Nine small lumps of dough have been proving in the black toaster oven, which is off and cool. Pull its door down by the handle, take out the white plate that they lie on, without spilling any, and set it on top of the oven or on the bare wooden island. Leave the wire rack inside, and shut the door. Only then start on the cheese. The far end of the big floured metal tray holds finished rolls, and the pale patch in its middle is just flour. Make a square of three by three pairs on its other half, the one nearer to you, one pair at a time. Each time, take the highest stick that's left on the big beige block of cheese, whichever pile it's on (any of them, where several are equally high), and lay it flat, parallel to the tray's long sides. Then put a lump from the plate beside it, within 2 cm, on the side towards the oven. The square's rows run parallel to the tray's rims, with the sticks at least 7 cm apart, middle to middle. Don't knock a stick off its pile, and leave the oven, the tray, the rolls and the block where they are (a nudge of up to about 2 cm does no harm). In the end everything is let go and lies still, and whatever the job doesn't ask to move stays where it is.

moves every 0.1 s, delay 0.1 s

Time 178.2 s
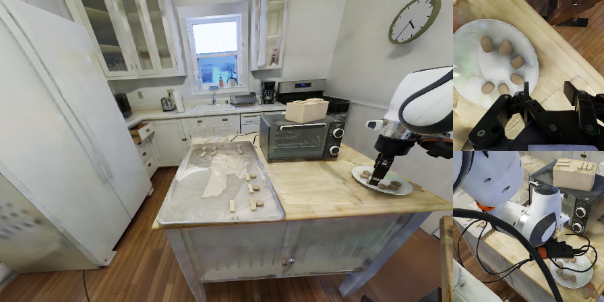C528 R630593347500600499425500434059e637440273

R549499512501505500500
R547500513500505500500
R536500512
R532501512
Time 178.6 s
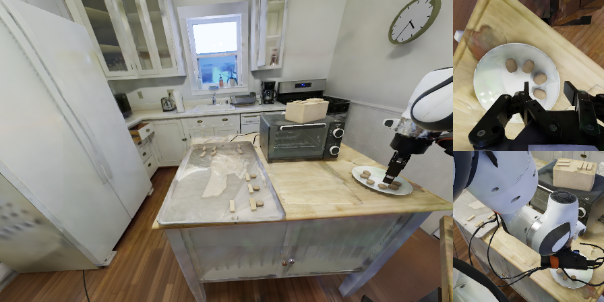C528 R642593348499600500419499441059e639440273

R528501513
R527502514500497499500
R526502514500497499500
R524502514500497499500
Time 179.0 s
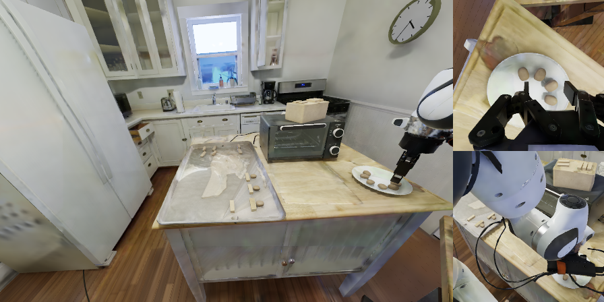C528 R647593348499600500419499442059e640440273

R521502514500497499500
R520502514499497499500
R519502513499497499500
R519502513499496499500
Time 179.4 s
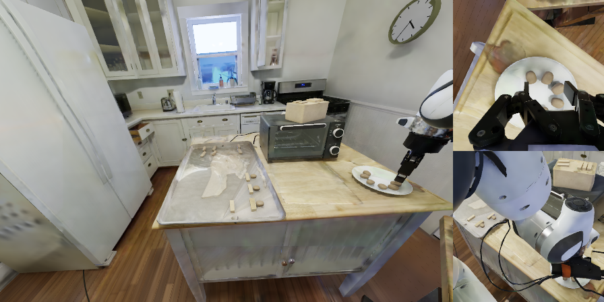C528 R651593349499600501418500442059e641440274

R519502512499496499500
R516502512499497499500
R513502511499497499500
R511502511499497498500
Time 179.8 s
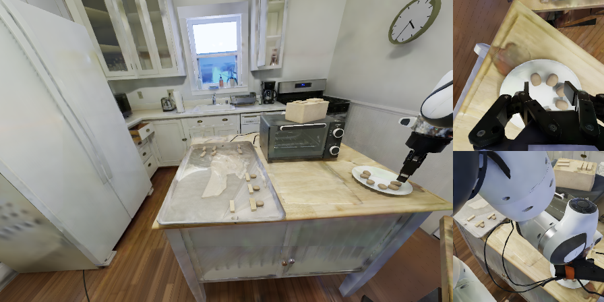C528 R654593349499600501418499442059e641441274

R510502511499496498500
R510501511499497499500
R510501511
R509502510
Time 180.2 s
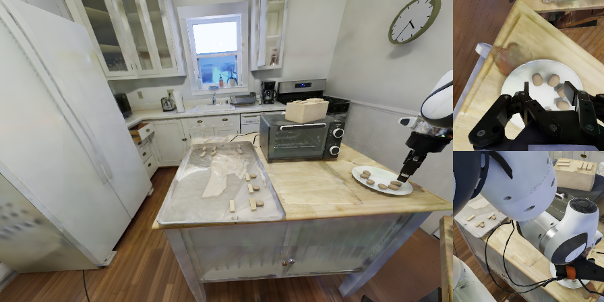C528 R655593350500600501419500441059e642441276

R506502506
R502502503
hold
R498499498
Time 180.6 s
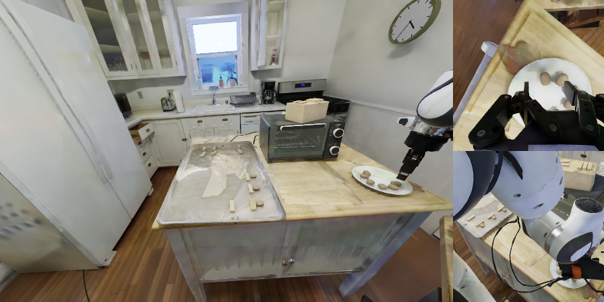C528 R657594352500600500420500440059e642441278

R497498498
R497498498
R498497499
R499497499
